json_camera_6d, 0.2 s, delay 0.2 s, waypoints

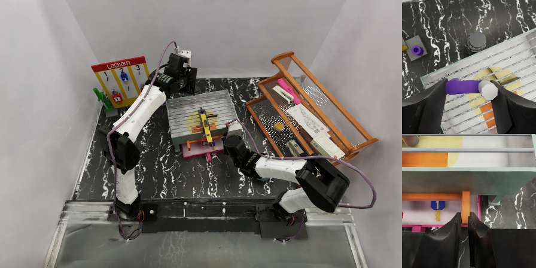R 117 28 998, -18 -54 82, 98 -18 9, 10. L -66 -204 941, 17 -34 93, 98 14 -13, 57. Camera 962, -2 -51 -86
{"right": {"position": [0.117, 0.028, 0.998], "rotation": [-0.103, -0.819, -0.565, 0.979, -0.185, 0.090], "gripper": 0.010}, "left": {"position": [-0.066, -0.204, 0.941], "rotation": [0.083, -0.931, -0.355, 0.982, 0.138, -0.132], "gripper": 0.057}}

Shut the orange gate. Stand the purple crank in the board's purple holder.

{"right": {"position": [0.115, 0.025, 1.001], "rotation": [-0.104, -0.811, -0.576, 0.978, -0.190, 0.091], "gripper": 0.000}, "left": {"position": [-0.136, -0.235, 0.985], "rotation": [-0.074, -0.946, -0.315, 0.995, -0.093, 0.045], "gripper": 0.016}}
